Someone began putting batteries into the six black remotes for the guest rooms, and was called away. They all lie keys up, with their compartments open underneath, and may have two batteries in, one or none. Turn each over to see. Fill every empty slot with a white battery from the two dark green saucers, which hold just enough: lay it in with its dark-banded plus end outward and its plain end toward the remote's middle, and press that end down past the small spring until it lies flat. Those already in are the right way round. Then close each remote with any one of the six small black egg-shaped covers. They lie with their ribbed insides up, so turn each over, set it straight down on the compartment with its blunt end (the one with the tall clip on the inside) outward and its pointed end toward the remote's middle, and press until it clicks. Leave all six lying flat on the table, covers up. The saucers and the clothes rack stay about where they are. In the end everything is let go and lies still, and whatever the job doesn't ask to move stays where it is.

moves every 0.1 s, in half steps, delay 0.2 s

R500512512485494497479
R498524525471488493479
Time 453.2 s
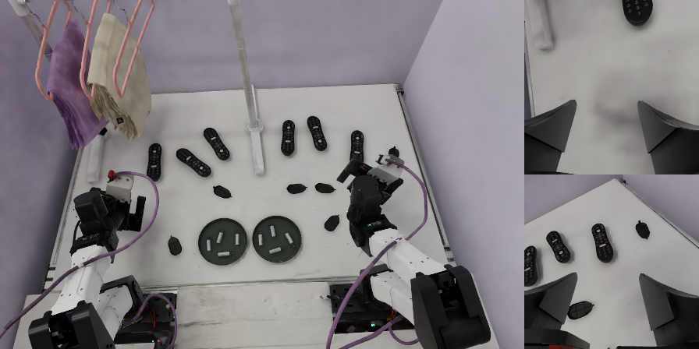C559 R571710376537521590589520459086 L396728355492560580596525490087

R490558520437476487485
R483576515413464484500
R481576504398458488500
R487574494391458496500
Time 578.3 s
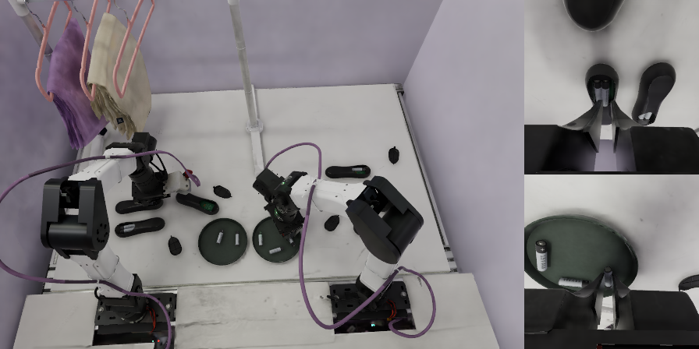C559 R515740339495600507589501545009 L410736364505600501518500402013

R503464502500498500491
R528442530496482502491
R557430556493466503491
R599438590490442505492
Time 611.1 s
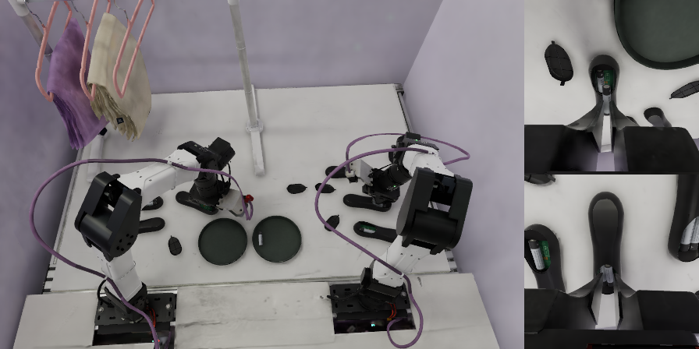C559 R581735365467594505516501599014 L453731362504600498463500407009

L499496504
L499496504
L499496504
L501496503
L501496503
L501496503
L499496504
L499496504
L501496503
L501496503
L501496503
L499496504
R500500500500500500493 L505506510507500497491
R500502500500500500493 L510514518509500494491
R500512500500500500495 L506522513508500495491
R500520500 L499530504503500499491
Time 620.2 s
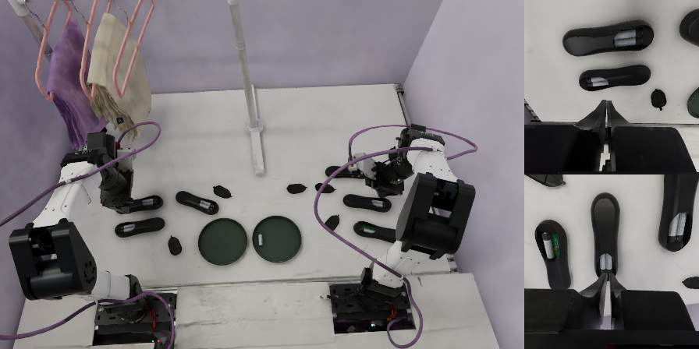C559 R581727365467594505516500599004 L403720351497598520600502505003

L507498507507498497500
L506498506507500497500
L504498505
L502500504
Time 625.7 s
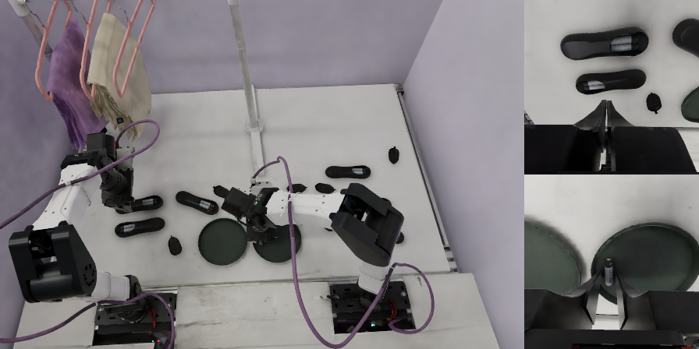C559 R495739337496596529600502507021 L404720352499597523600500507003

R504502498
hold
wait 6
R503500499500500500478
R503500499500500500478
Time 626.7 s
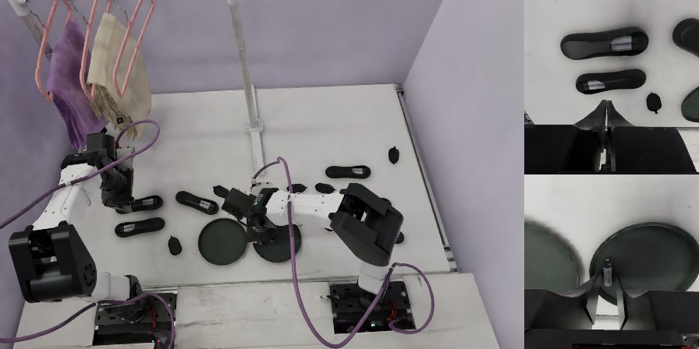C559 R495739337497596529600502506021 L404720352499597523600500507003

R502500501500500500487
R502500501500500500492
R502500501500500500492
R502500501500500500492
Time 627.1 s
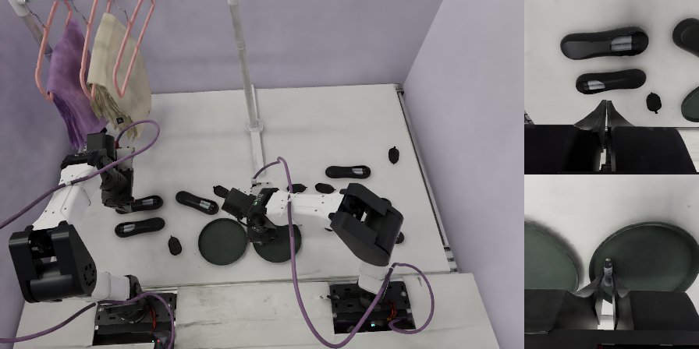C559 R496739337497596528600501506009 L404720352499597523600500507003

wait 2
R500486500
R501474498
R523452501498490496492
R543430507495480492491
R584420514492456487491
R619422522488438482492
R648438522480422480492
R668460509473410475492
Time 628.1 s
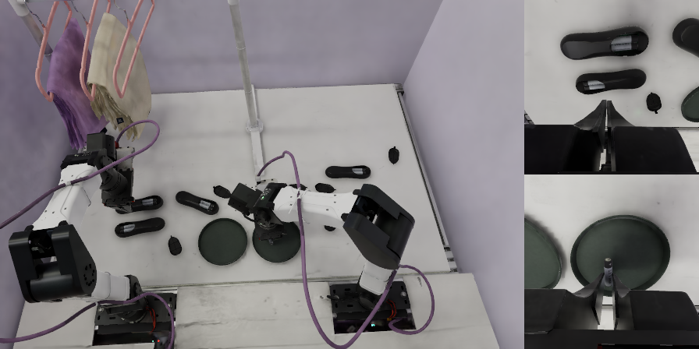C559 R504733338501597526599495515009 L404720352499597523600500507003

R674478503469402478492
R673484502468396484492
R668490506471392493492
R663496510473390501492
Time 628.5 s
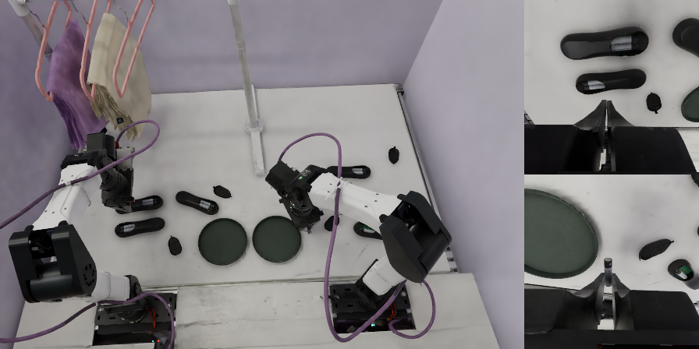C559 R531727341506598517587487547009 L404720352499597523600500507003

R655506510477390509492
R649514513480390513492
R617516514486400515492
R588512514490412515491
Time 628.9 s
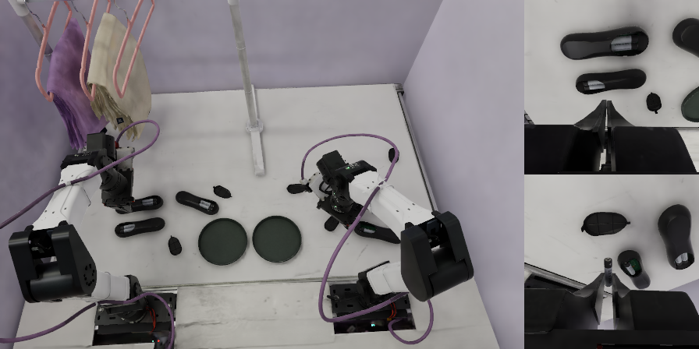C559 R558728343505600506563492578009 L404720352499597523600500507003

R542506516497432515491
R508500517500452514491
R489498514501470513491
R486496510502482511491
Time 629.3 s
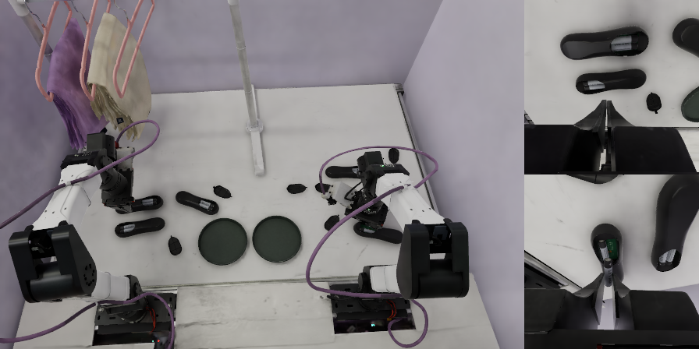C559 R574730343502600500535500594009 L404720352499597523600500507003

R487496508502490511491
R488496507502494511491
R490496508503498509491
R494496506503500507491
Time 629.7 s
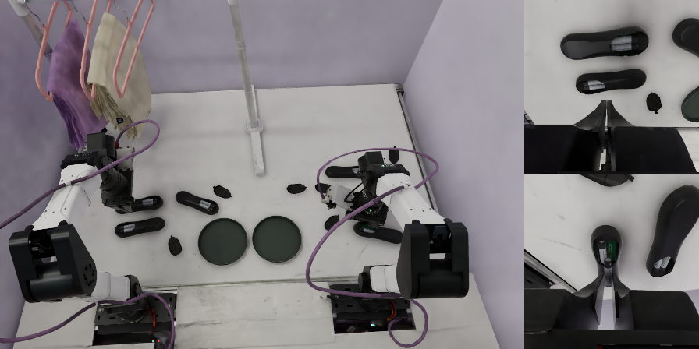C559 R574730344500600499526501597009 L404720352499597523600500507003

R494494506
R498494506
R499494504
R501496506
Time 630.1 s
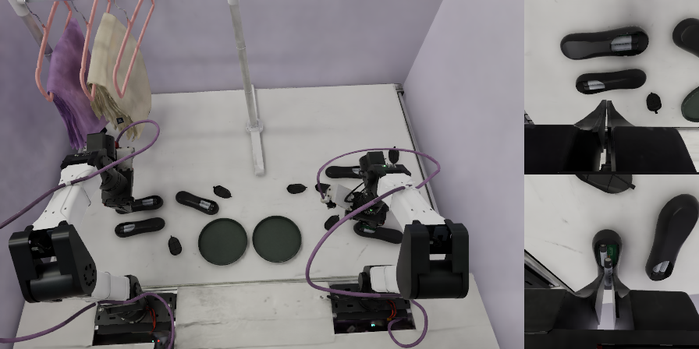C559 R573730344496600500525501597009 L404720352499597523600500507003

R502496504
R501496506
R501496506
R501496503
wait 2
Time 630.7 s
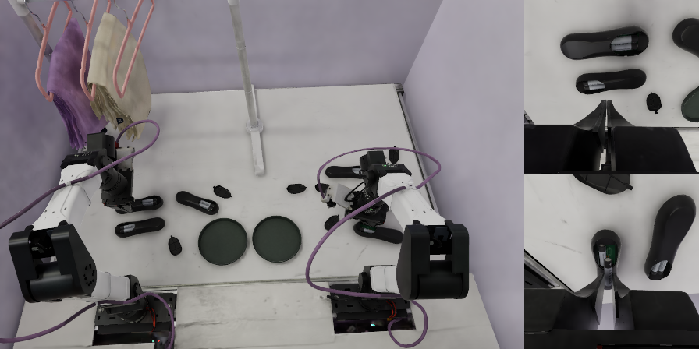C559 R573730344496600500525501597009 L404720352499597523600500507003

hold
R505512508504502498491
R507522519509502497491
R508532513507502497491
R506540502501502498491
R505542484494502498491
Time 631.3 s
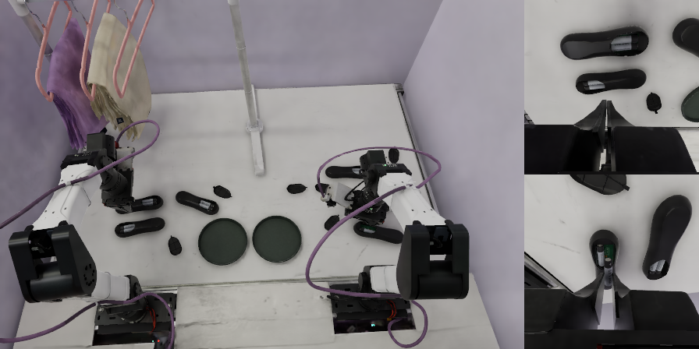C559 R573730345496600501525500597009 L404720352499597523600500507003

R504538479491502499491
R505528482494500498491
R504524486
R503522488
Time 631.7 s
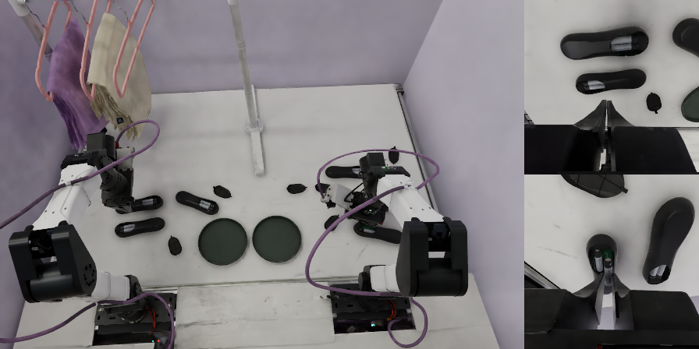C559 R573733345496600502525499597009 L404720352499597523600500507003

R503520488
R503520488
R503520488
R504516491
